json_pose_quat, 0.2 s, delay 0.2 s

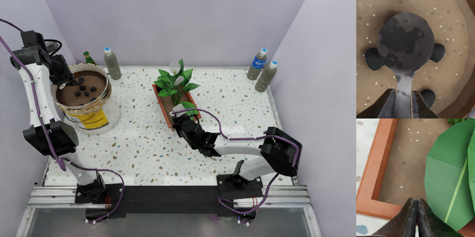R 267 -47 123, 87 38 -33, 45 -87 19, 0. L 390 374 284, 55 -5 -83, 29 -92 25, 11. Camera -204 10 951, 50 -6 -86, -8 -100 2
{"right": {"position": [0.267, -0.047, 0.123], "rotation": [0.060, -0.778, -0.245, -0.575], "gripper": 0.000}, "left": {"position": [0.390, 0.374, 0.284], "rotation": [0.080, 0.941, 0.177, 0.276], "gripper": 0.011}}

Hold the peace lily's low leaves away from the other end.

{"right": {"position": [0.266, -0.049, 0.118], "rotation": [0.051, -0.783, -0.252, -0.566]}, "left": {"position": [0.403, 0.377, 0.269], "rotation": [0.079, 0.945, 0.179, 0.262], "gripper": 0.000}}
